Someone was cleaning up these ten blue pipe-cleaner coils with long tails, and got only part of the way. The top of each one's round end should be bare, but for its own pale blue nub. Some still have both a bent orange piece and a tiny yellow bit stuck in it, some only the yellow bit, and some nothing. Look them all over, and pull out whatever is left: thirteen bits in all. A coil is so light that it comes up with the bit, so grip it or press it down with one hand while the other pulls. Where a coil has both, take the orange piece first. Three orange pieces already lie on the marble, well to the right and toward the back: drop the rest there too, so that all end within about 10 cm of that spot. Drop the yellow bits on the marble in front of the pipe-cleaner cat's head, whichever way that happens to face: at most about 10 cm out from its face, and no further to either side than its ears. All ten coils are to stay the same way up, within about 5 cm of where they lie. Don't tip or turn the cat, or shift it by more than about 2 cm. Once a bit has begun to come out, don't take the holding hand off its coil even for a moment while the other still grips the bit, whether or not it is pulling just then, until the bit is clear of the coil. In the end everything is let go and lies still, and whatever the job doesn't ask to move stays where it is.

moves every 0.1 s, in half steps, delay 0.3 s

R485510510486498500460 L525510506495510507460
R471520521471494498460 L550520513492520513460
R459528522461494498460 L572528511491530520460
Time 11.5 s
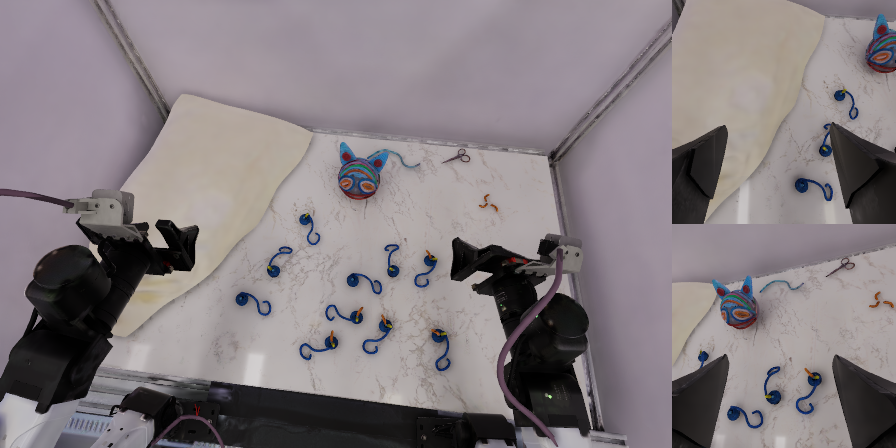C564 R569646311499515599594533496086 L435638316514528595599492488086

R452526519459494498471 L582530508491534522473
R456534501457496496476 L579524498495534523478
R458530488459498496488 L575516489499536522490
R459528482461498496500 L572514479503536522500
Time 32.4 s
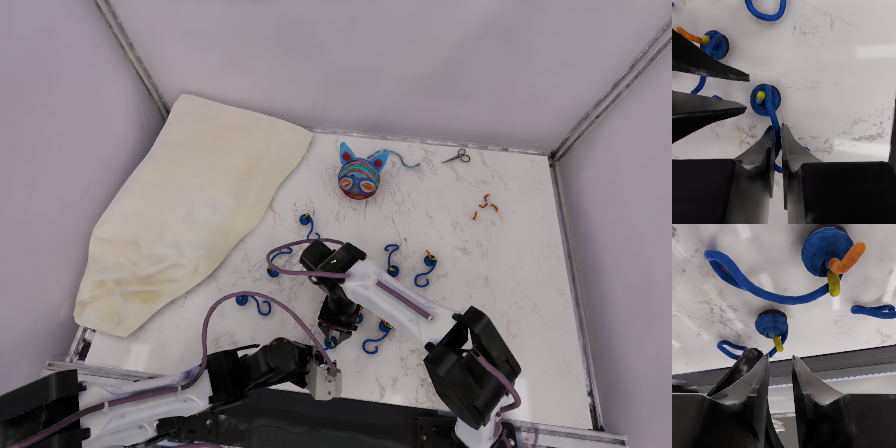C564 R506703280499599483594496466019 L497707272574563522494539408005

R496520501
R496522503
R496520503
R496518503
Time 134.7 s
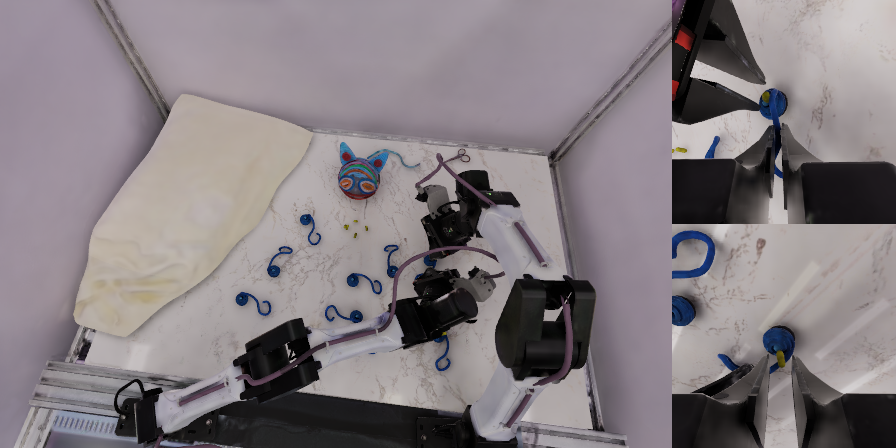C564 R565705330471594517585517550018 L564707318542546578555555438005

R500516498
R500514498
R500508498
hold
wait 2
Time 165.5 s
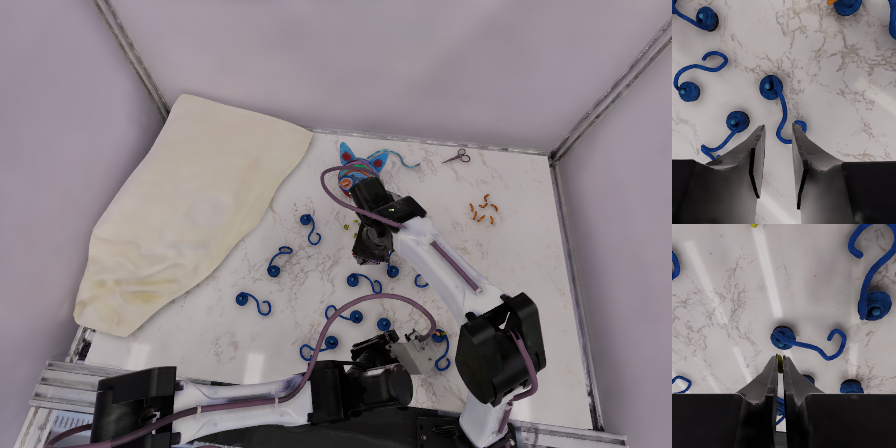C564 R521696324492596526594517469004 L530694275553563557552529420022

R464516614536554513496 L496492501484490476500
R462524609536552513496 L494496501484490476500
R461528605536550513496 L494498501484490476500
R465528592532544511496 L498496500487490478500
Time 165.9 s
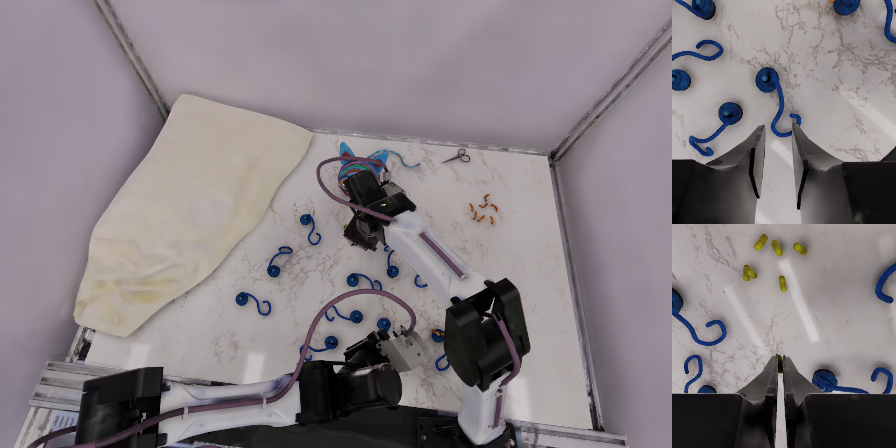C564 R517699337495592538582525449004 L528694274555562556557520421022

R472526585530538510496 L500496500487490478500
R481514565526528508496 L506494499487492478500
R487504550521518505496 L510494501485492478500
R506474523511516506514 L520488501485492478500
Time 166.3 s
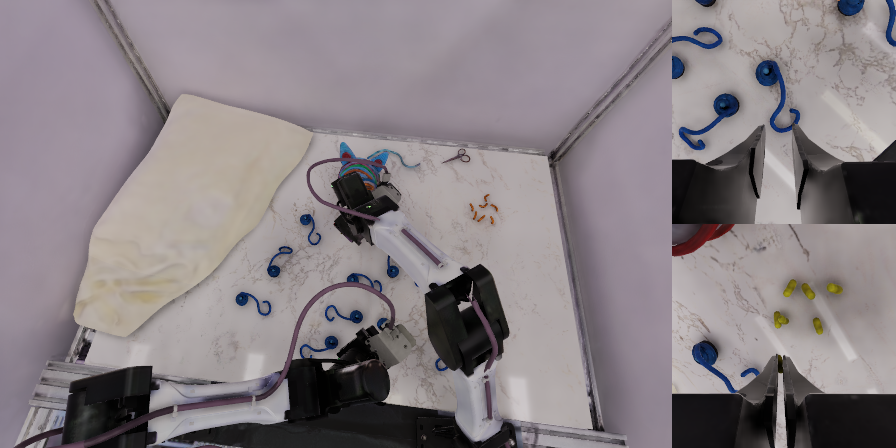C564 R512707347500588547570534437004 L526694274557561555563510423022

R522454501503518508512 L527486502485492478500
R541446476494522511510 L533484501487492480500
R552434456488524514500 L539484502487492480500
R561428448486526516500 L543484504487492482500
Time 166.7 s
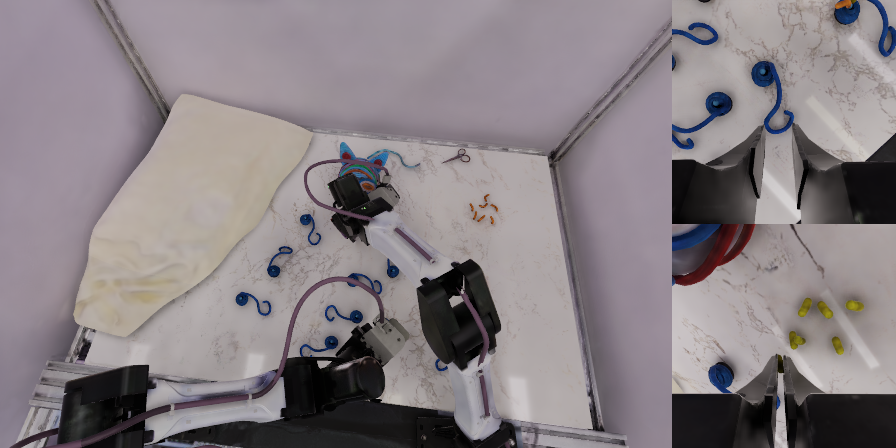C564 R511709351502586550563538433010 L526694274559560554566501425022

R566440442482528517500 L547486505487492482500
R565460436476528518500 L547496505485492484500
R564478426470528517500 L547508505486494486500
R563482424468530517500 L547510505484494486500
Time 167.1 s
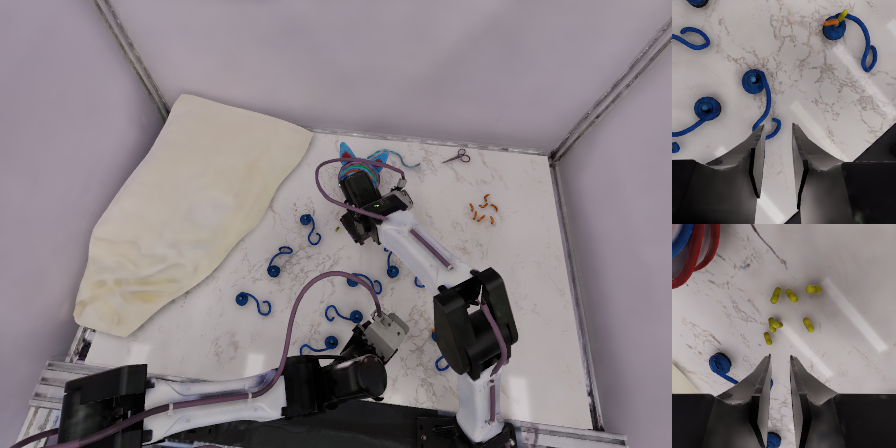C564 R517702345502590544554537424015 L529691273562558553569492428022

R563480422470530517500 L550508507484494486500
R561476420470530517500 L550504507486492486500
R561476420470530519500 L552502506486492486500
R561478420470530519500 L549506505486494486500
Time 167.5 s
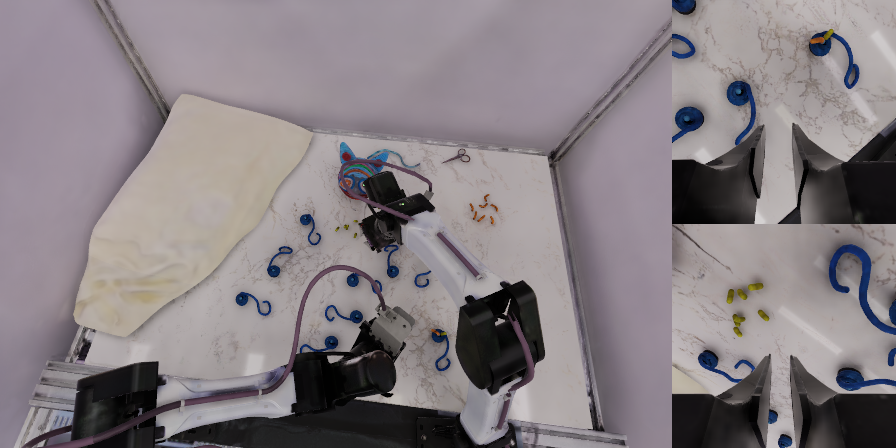C564 R527699336500595531541528413015 L534691274563557552571484431022

R561484418468530517500 L547508505486494486500
R558486417468530517500 L545510505486494486500
R556488415466530517500 L548508507486494486500
R554490413466530517500 L550506507485494484500
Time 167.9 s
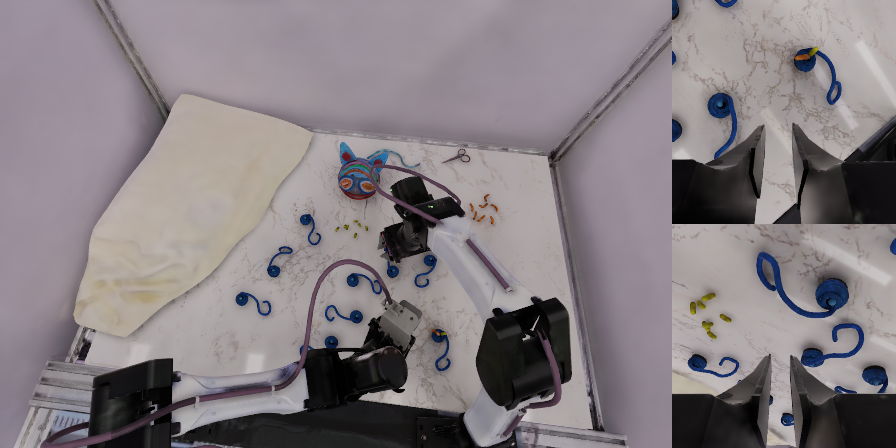C564 R536696325496598518526518405015 L540690274565556551572476435022

R554490411466530515500 L550506507485494484500
R554490411466530515500 L550506507485492484500
R551490409466530515500 L550508507486492486500
R551490407466530517500 L550506509486494486500
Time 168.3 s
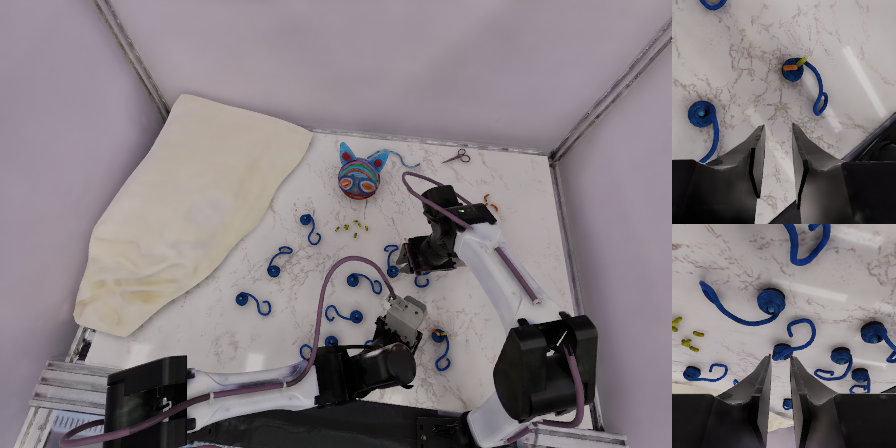C564 R545695315490599504510505401015 L545691274566556550573469439022

R549492406466530517500 L550508509484494486500
R544492404466530517500 L548510509484494486500
R540496403466530517500 L550516509484494486500
R537498406466528515500 L550522507486494486500
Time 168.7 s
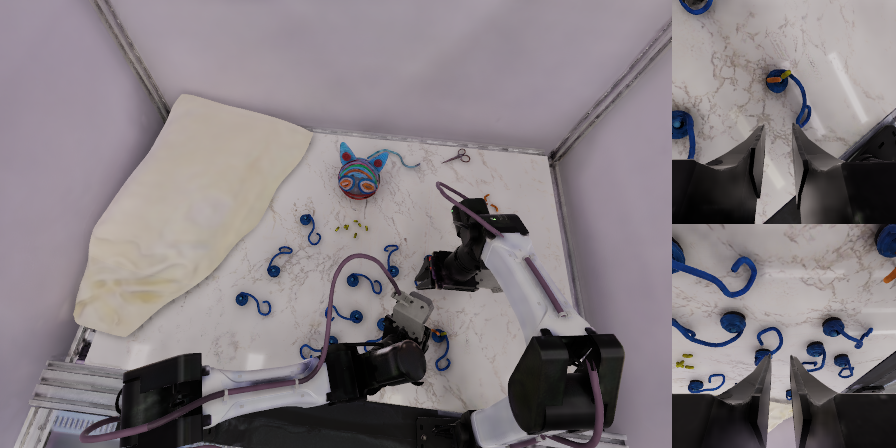C564 R554694304483598491495490401015 L550690275567555550573461444022

R523498426473518512500 L539520506488496490500
R513508435475514512500 L542528508490496489500
R506514443479512511500 L544532508490496489500
R505520441480512513500 L548536509492496489500
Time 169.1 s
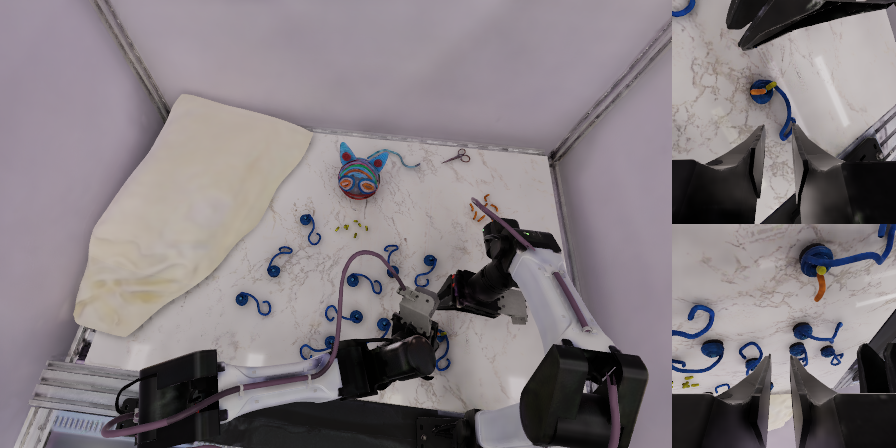C564 R562695293474595481479475405015 L555691276569554549573454449022

R505514453485510510500 L537534507493498493500
R497512468491506507500 L531530503495500495500
R489514481495502505500 L526520500497500494500
R486516488 L528518500499500492500
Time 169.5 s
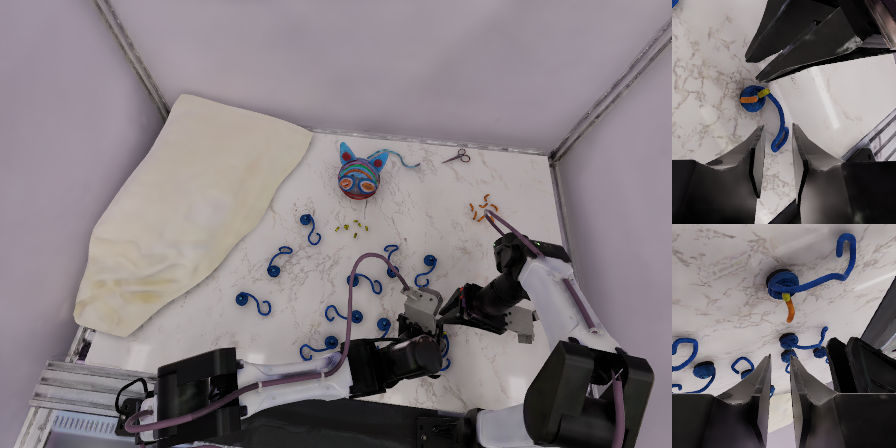C564 R564697286469592474473466410015 L560695276569554548572450453022

R486518490 L526522498
R487520492 L526526496
R484522490 L524528498
R485520492 L524524498
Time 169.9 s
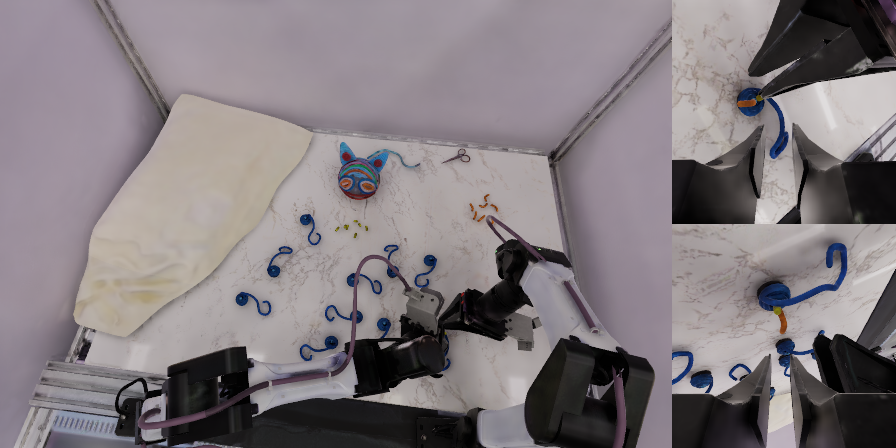C564 R564699285467591473472464411015 L561697276569554548572448454022

R488516490 L522518499
R490512489494502503500 L520512497
R492512487492502503500 L518510497
R492510485492502503500 L516508498
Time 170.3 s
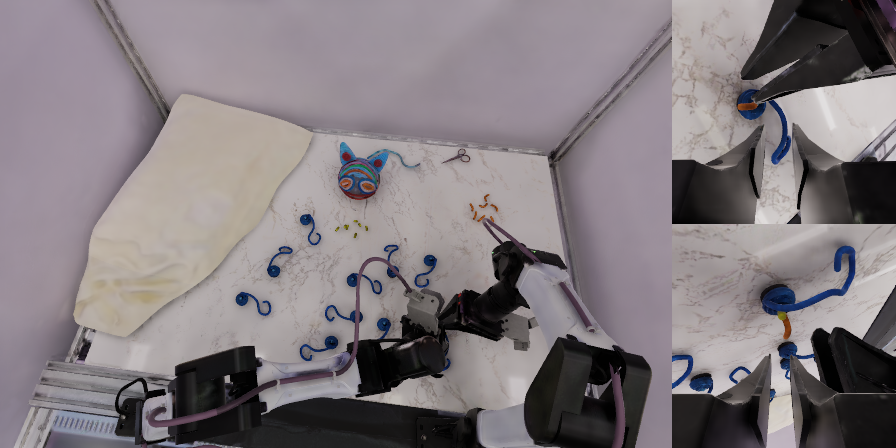C564 R563701285467591475473465410015 L562700276569554548572448455022

R492510485492502503500 L516510498
R492508487492500503500 L516510498
R495504493 L514510496
R497500496 L508508497
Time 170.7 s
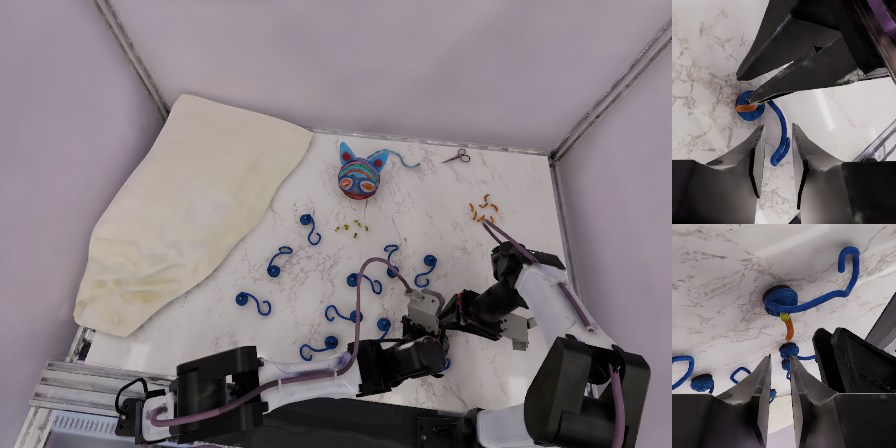C564 R563702285467591475473465410015 L563700276569553548572447455022

L503502495
L504496497
L502496498
hold
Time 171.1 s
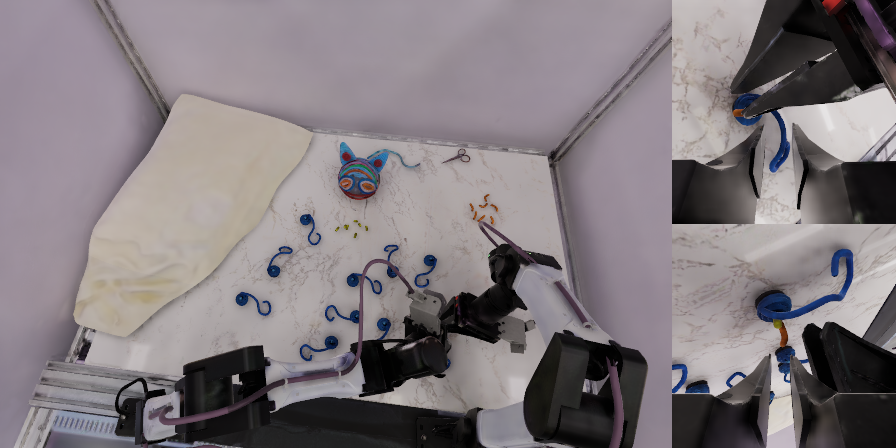C564 R562703284466590473473463411015 L564702276570553548572447455022

hold
hold
hold
L503510495
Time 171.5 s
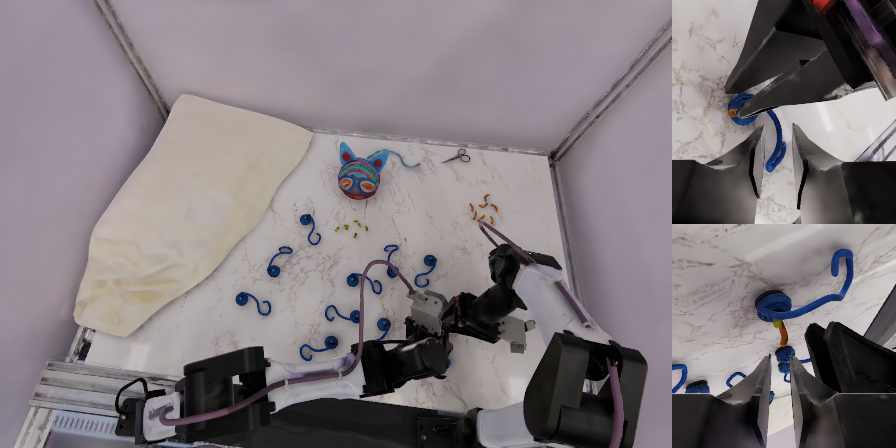C564 R562703284466590473473463411015 L565701276570552548571446454022

L507516491
L509518491
L509520491
L509518495
L510514497
L510512499
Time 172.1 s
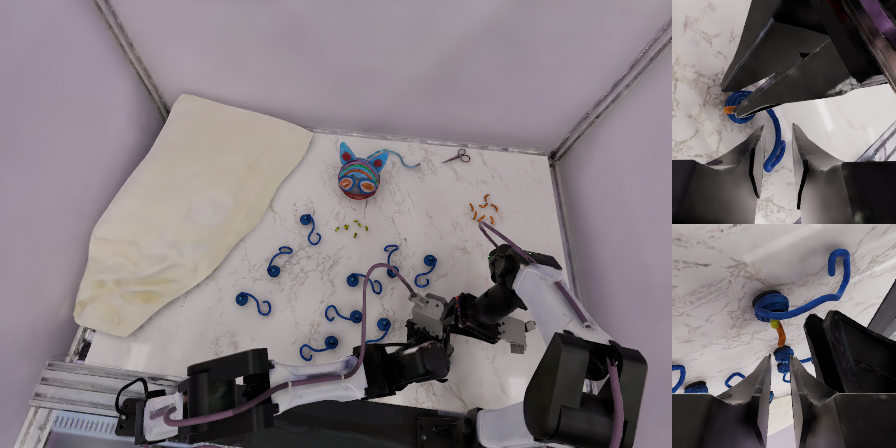C564 R562703283466590472473462411015 L566703275570553548571447454022

L508512497
L508510497
L506508499
L504504499
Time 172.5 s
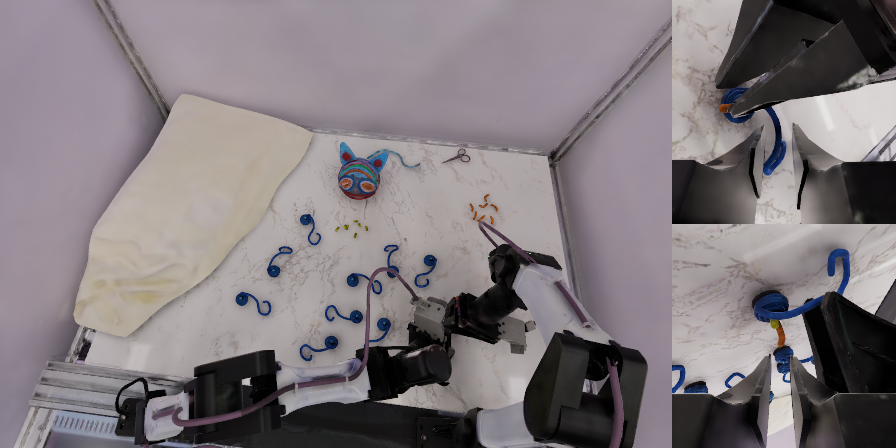C564 R562703283466590472473462412015 L567706274570553548571447454022

hold
hold
hold
L500502502500500500478
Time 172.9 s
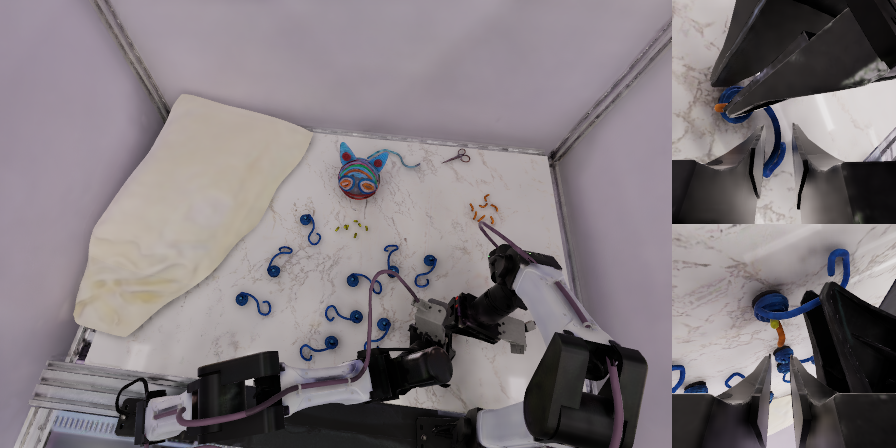C564 R562703283466590472473462412015 L567707273570553548571447454022

L500502502500500500478
L500502502500500502488
hold
hold
L496504501
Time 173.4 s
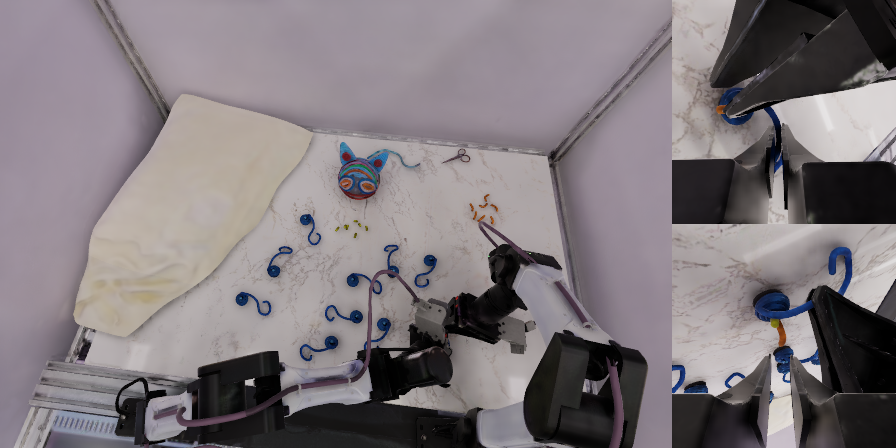C564 R562703283466590472473462412015 L568706273570552548571447454005

L496504501
L496504501
L496504501
L496504501
L496502501
hold
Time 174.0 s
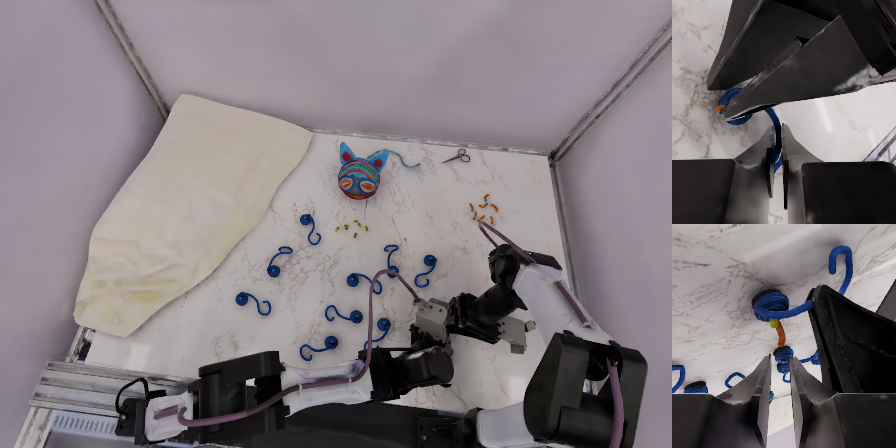C564 R562703283466590472473462411015 L568706273570552548571446454005

hold
R499504494
R500506486
R500514484
R499522482
R498524488
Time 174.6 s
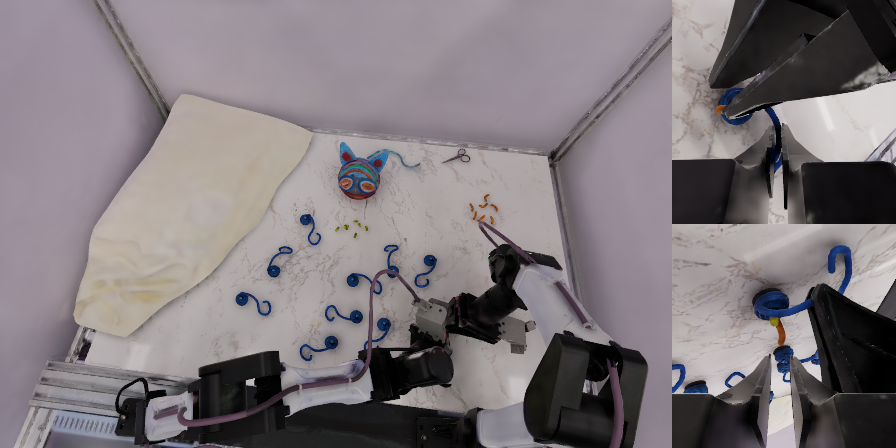C564 R562702283466590472473463411015 L568707273570553548571447454005

R499526494
R499526496
R501530496
R501528496
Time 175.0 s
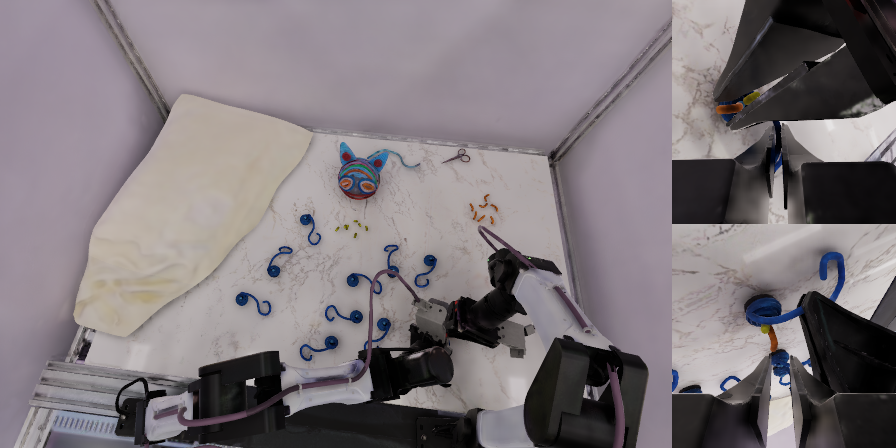C564 R562703281466590472473462411015 L568707273570553548572447454005

R499526496
R499526494
R499524492
R499522492
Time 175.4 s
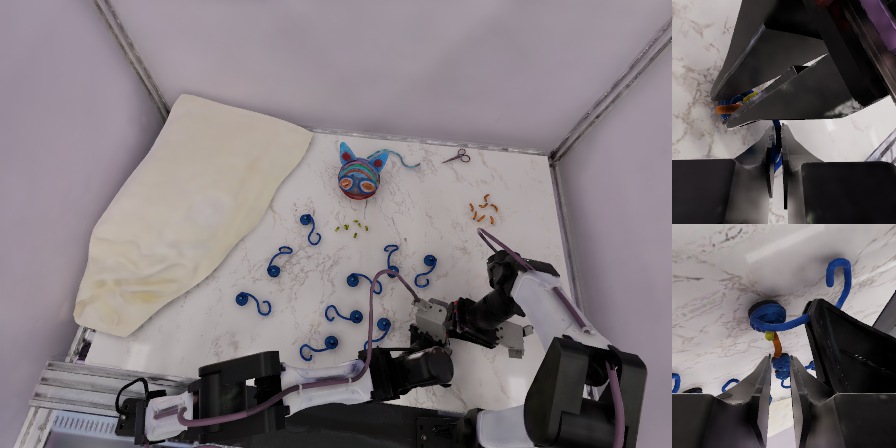C564 R562705282466590474473464411015 L568707273570553548572447454005

R499520492
R499520492
R499520492494500501500
R499516492
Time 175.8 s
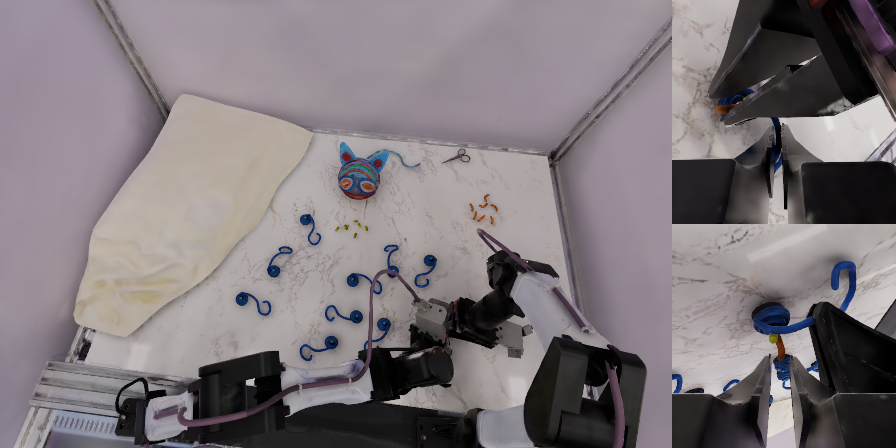C564 R562706282466591475473465410015 L568707273570553548572447454005

R499510496
hold
hold
hold
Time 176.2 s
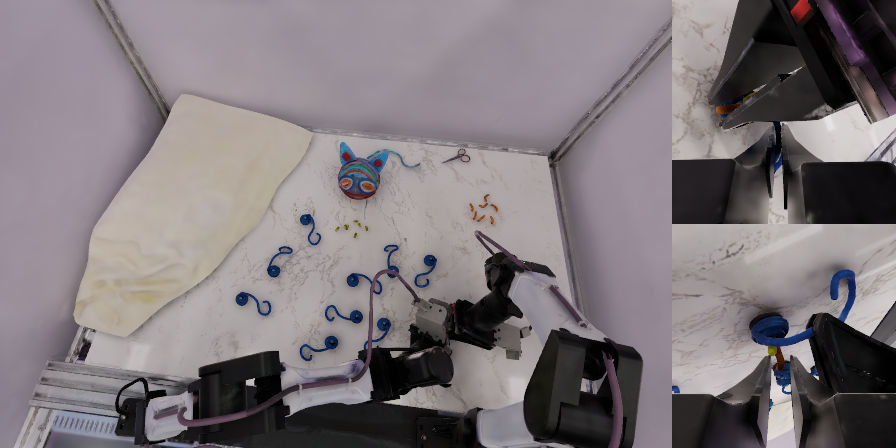C564 R562708281466590472473463411015 L568707273570553548572447454005

hold
hold
R500500498498500500484
R500500498500500500484
R500500498500500500491
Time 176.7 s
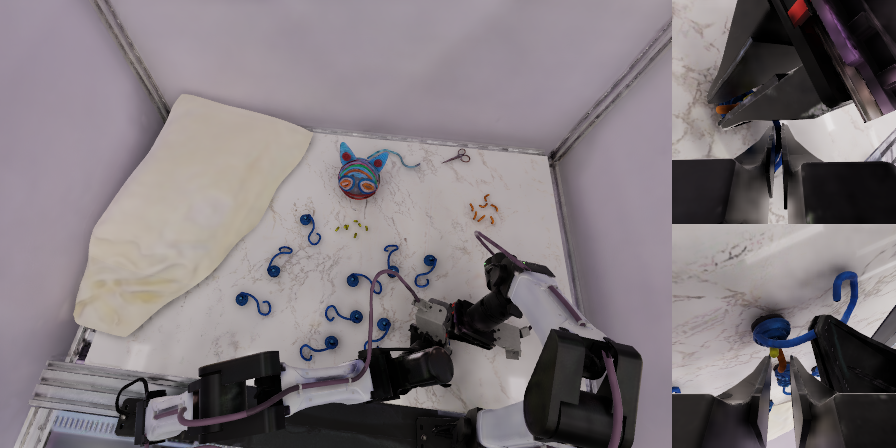C564 R562708281466590473473463411015 L568707273570553548572447454005

hold
hold
hold
R500490500
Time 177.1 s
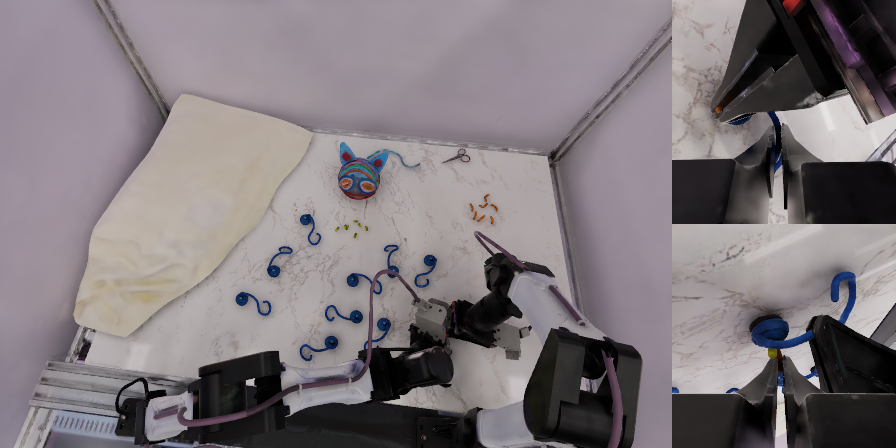C564 R561708281466590472473463411004 L568707274570553548572447455005

R502482500
R502470500
R502458500
R502446500
R502436500
R502448500
R502462502
R502474500
R503478504
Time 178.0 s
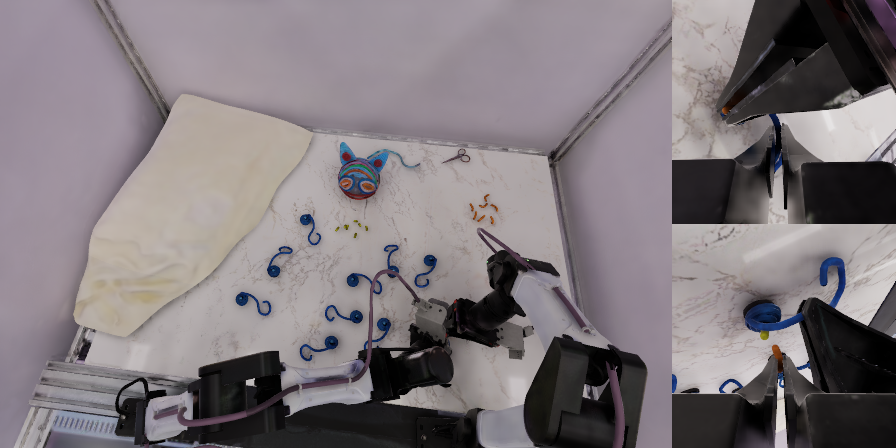C564 R562704281466590472473462411004 L568707273570553548572447455005

R503480508
R503480508
R503482508
R503488504
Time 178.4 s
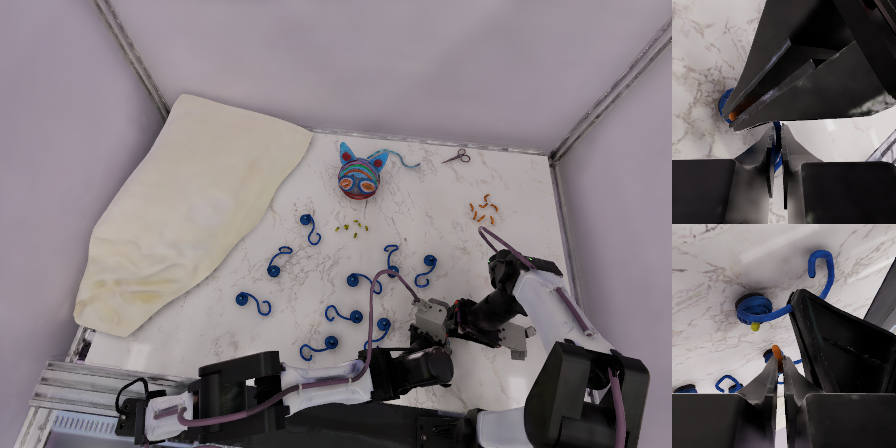C564 R561702280465589471474461412004 L568707273570553548572447455005

R502494502
hold
hold
hold
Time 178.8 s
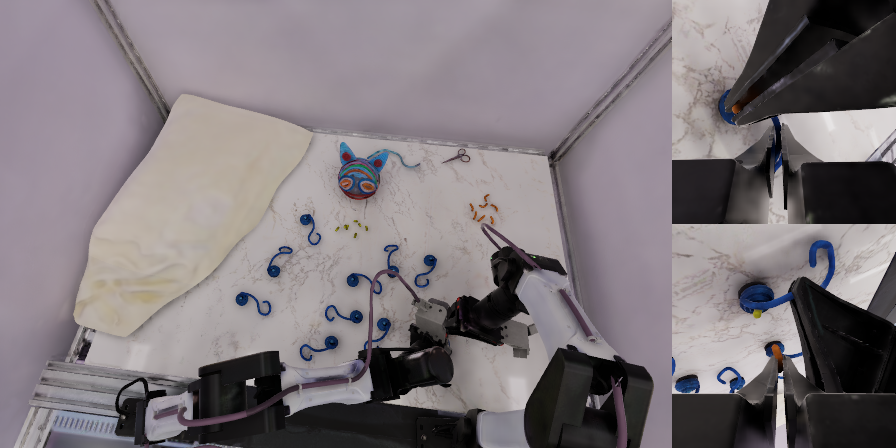C564 R562700281466590473473463411004 L568707273570553548572447455005

hold
R517490520501504496496
R534478537505506491496
R549478559506508485496
R556492564503510481496
R551506559499510482496
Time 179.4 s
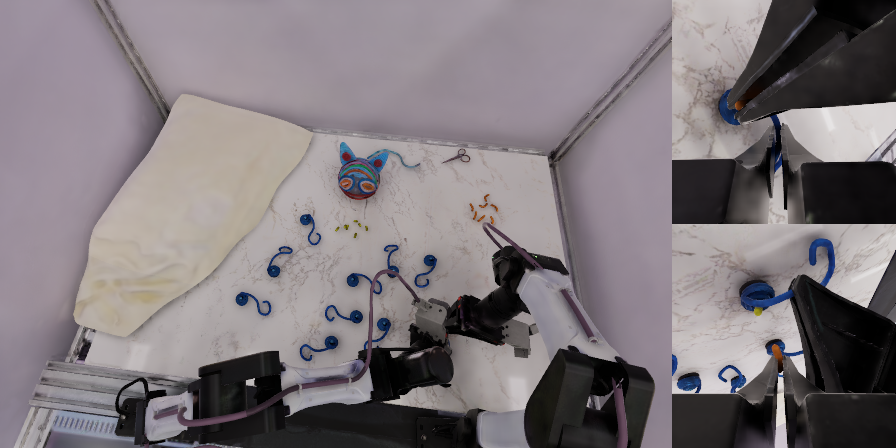C564 R563698283466590474472464411004 L568707273570553548572447455005

R554512561499512480496
R554512567501512478496
R555512569503512477496
R557516570504514475496
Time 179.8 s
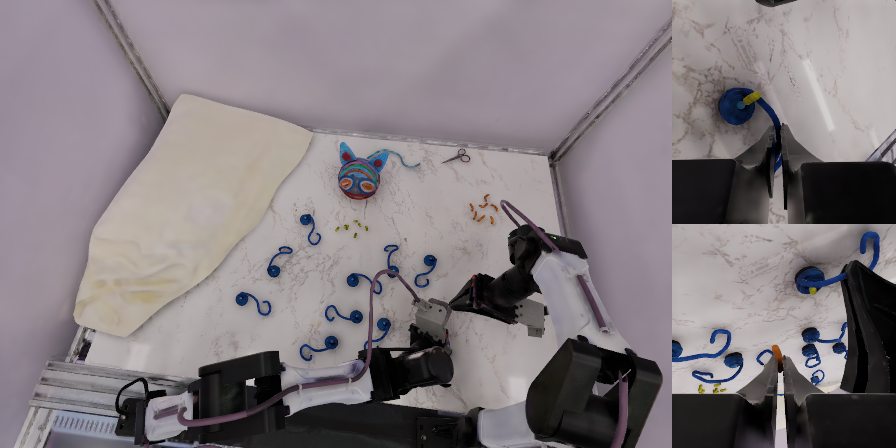C564 R570695294472594481466472410004 L568707273570553548572447454005

R559518572504516475496
R560518576506516475496
R561518584508516474496
R563520586510516472496
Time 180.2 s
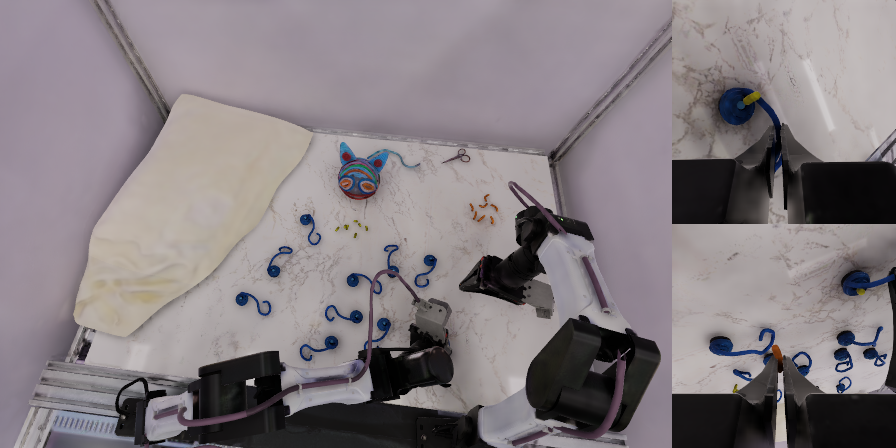C564 R578694304480597485460478411004 L568707273570553548572447454005

R563520582510514472496
R565520583510516472496
R565520585512516472496
R565520585512516472496
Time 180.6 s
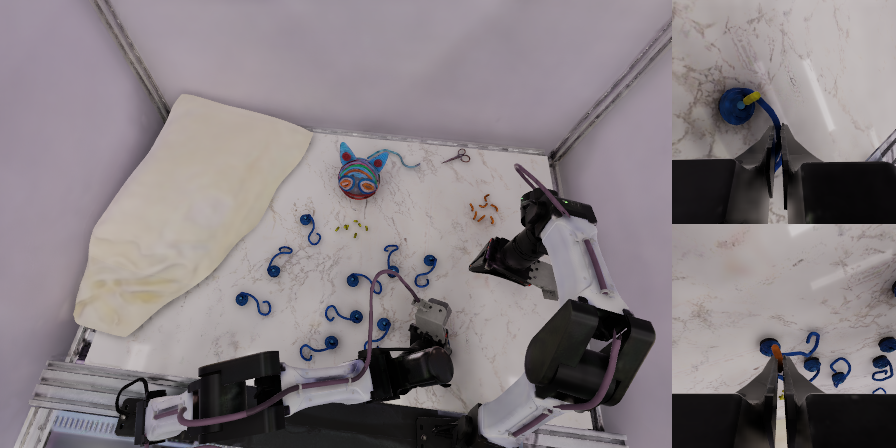C564 R585695315490599490453486413004 L568707273570553548572447454005

R567522585512516472496
R570524587512518472496
R569524585512518472496
R569528585514518470496
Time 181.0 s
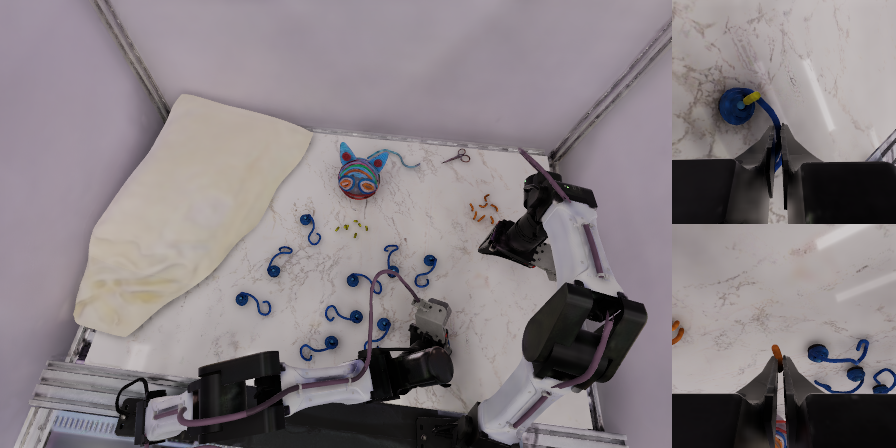C564 R593696327500600495447496415004 L568707273570553548572447454005

R570532587514518470496
R569532585514516470496
R568542587514516472496
R565550583514516472496
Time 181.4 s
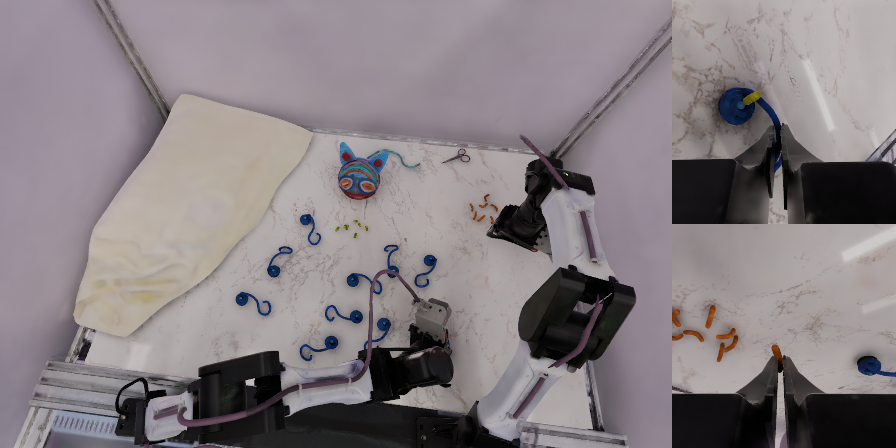C564 R601698337510599499441506419004 L568707273570553548572447454005

R562552580514516472496
R557550572512514474496
R552546565511512476496
R540532549509510480496
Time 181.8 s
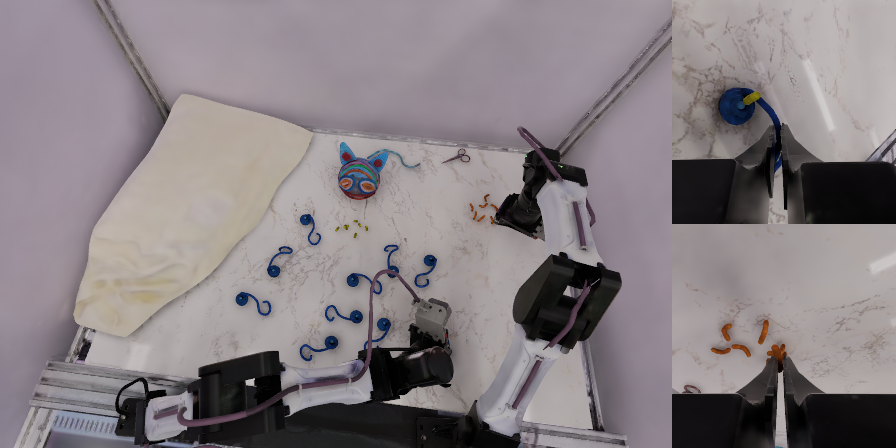C564 R609703348521598503438515423004 L568707273570553548572447454005

R527522534508506485496
R501486494503502495516
R480454462501500504516
R465446439498498510514
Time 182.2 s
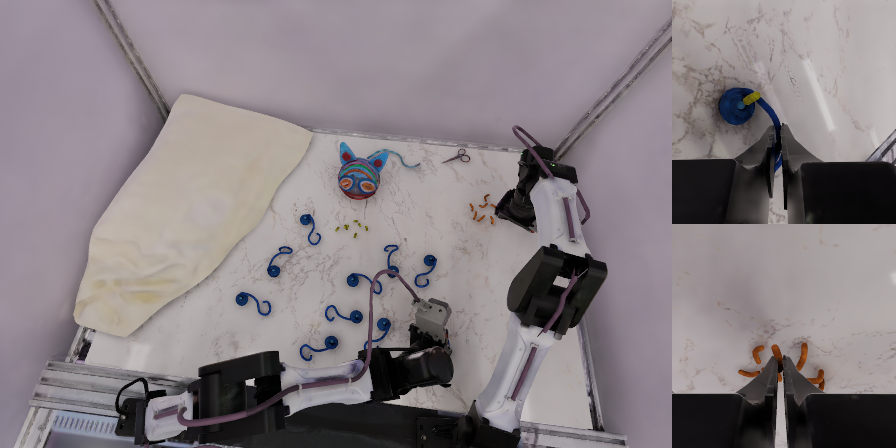C564 R614709355528596504436522426004 L568707273570553548572447454005

R455432430498496516500
R456436434500494516500
R453458430499494518500
R450480423493492521500
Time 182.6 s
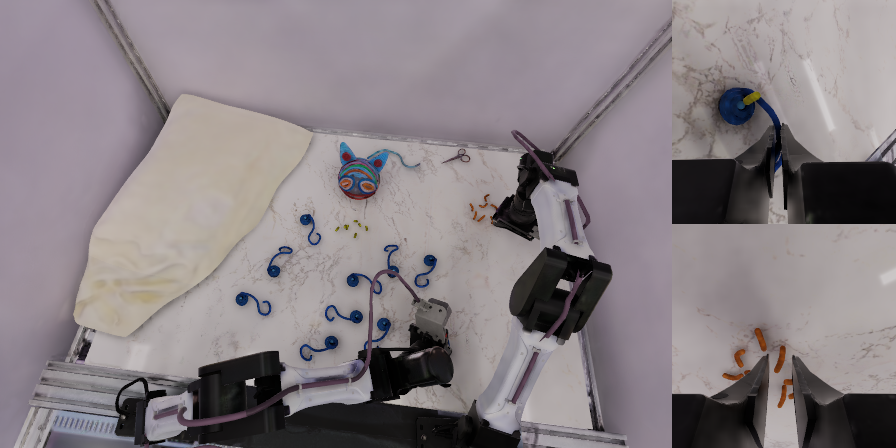C564 R611707349525597501436517425019 L568707273570553548572447454005

R448490421493490521500
R448486423493490521500
R448484423495490521500
R449482427495490521500
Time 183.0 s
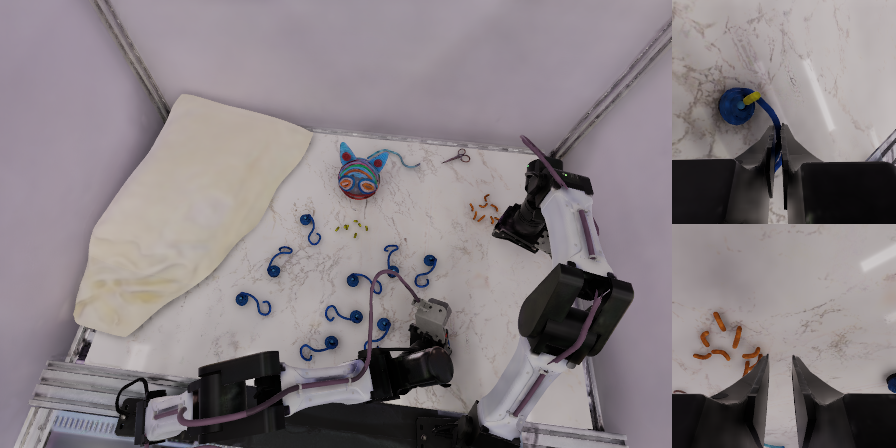C564 R605700337516599498436509424019 L568707273570553548572447454005

R448486423495492521500
R446488421495492523500
R446492419493492523500
R446492419495492523500
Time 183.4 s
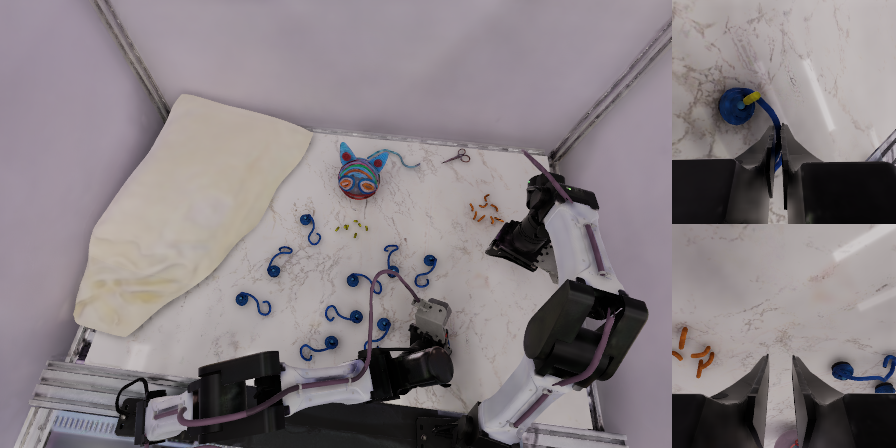C564 R598698325505600493438498422019 L568707273570553548572447454005

R446494419495492523500
R445496417493492521500
R445496417493492521500
R445496417493492523500
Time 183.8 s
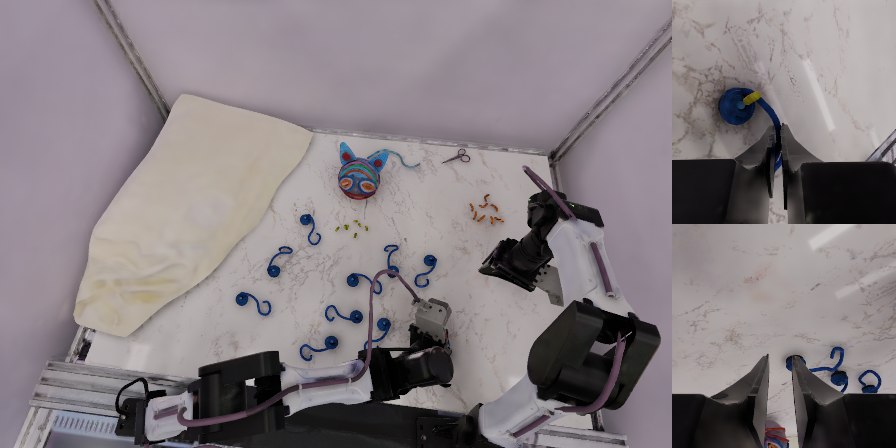C564 R590696313495599489440489420019 L568707273570553548572447454005

R445498415493492523500
R445500415493492523500
R443504413493492523500
R443506415493492523500
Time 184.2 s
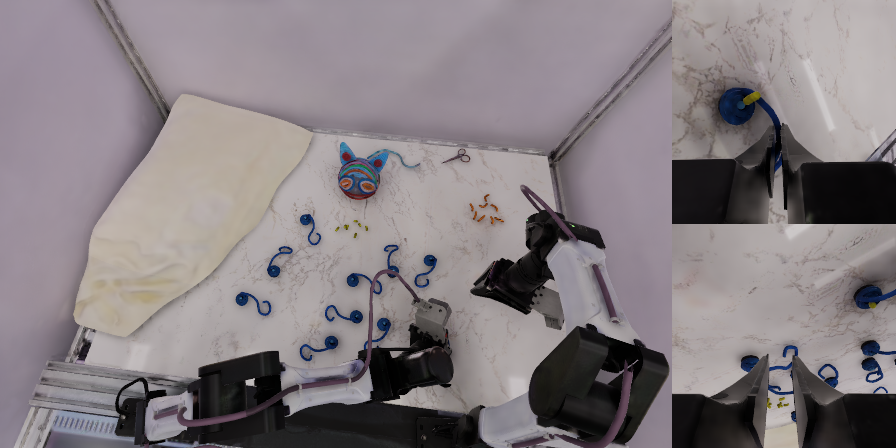C564 R583695300486598485444480419019 L568707273570553548572447454005

R457506442494494517500
R461514453496494515500
R464520461498496512500
R461528457496496513500
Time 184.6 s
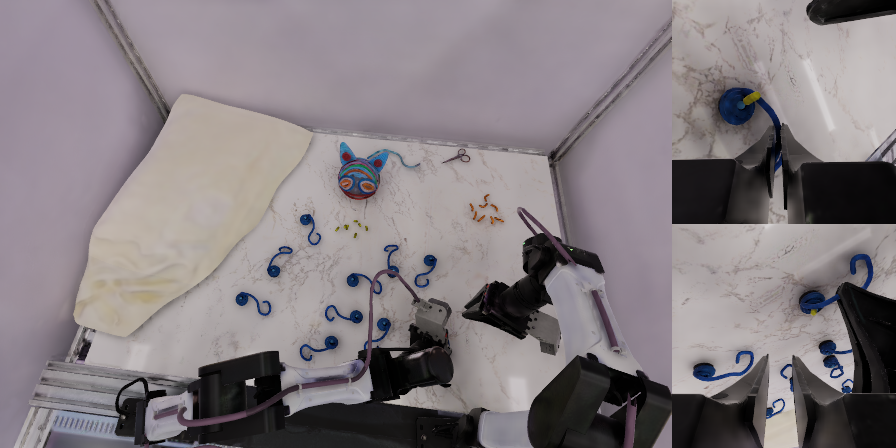C564 R576695288478596481449472419019 L568707273570553548572447454005

R467522470499496510500
R476524489503496508500
R479528497503496506500
R480530501505496503500
